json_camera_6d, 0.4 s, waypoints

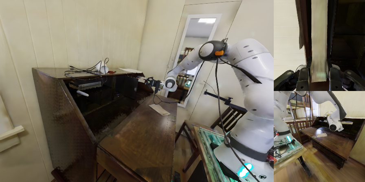R 87 -116 989, -93 -26 25, -17 93 34, 30. Camera 385, 17 -93 -32
{"arm": {"position": [0.087, -0.116, 0.989], "rotation": [0.324, -0.274, 0.906, -0.167, 0.925, 0.340], "gripper": 0.030}}

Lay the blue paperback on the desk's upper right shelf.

{"arm": {"position": [0.017, -0.120, 1.029], "rotation": [0.350, -0.249, 0.903, -0.171, 0.931, 0.323], "gripper": 0.000}}
